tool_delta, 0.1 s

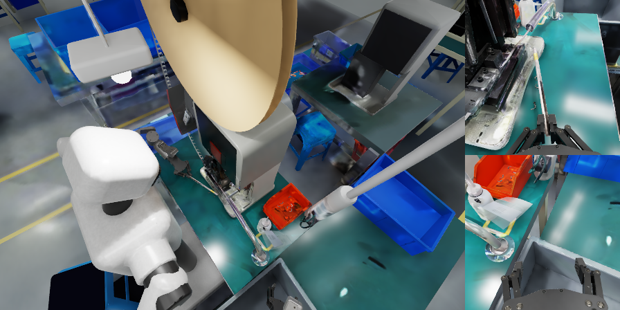R 178 896 9, 41 59 70, 86 -1 -50, 72. L -211 975 502, 70 41 -58, -64 0 -77, 6. Camera 1049, 0 84 54, 100 0 0

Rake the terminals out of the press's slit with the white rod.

L497503498499499501494
